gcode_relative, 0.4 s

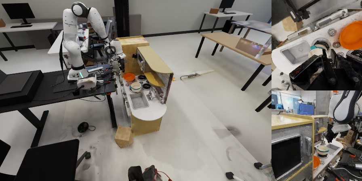R 471 -65 243, 12 -14 -98, 38 92 -9, 18. Camera 339 -1246 999, 17 72 -67, 97 -23 0

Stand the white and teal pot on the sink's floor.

G91 G1 X19.0 Y-40.0 Z-18.3 A1.8 B0.7 C-5.3 S26.6
